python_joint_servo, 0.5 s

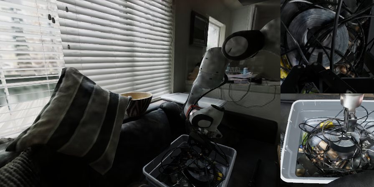R joints -1 54 -4 -113 130 175 -42, 488 -100 -157, 28 1 -96, 96 0 28, 72. Camera 221 693 415, 66 -72 -21, -74 -67 -3
arm.servo_j([-0.012, 0.948, -0.070, -1.968, 2.266, 3.049, -0.738])
arm.gripper.move(0.072)

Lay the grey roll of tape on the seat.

arm.servo_j([-0.006, 0.983, -0.077, -1.929, 2.303, 3.048, -0.772])
